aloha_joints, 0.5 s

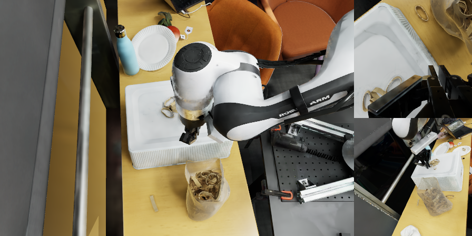R joints 4 18 -2 -103 2 117 25, 616 31 268, -7 2 -100, 40 92 -1, 11. Camera 656 355 1009, 2 -45 -89, -100 -4 0
[0.070, 0.309, -0.029, -1.802, 0.027, 2.050, 0.443, 0.13]

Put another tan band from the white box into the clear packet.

[0.001, 0.420, -0.096, -1.706, 0.056, 2.089, 0.532, 0.13]
